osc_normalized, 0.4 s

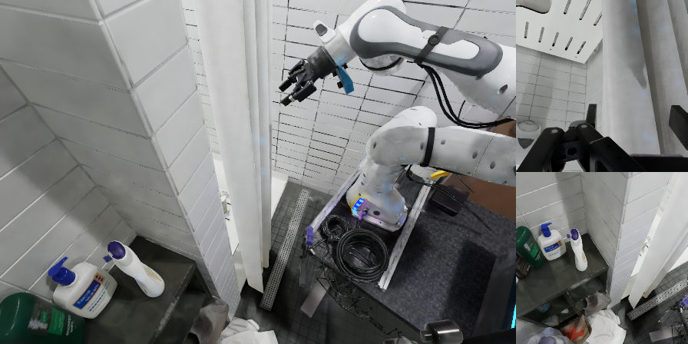R 338 125 410, 53 46 -71, -66 75 -1, 68. Camera -18 690 838, 40 -50 -76, -78 -62 0

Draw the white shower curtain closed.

[0.002, 0.001, 0.002, 0.004, -0.003, -0.004, -0.62]
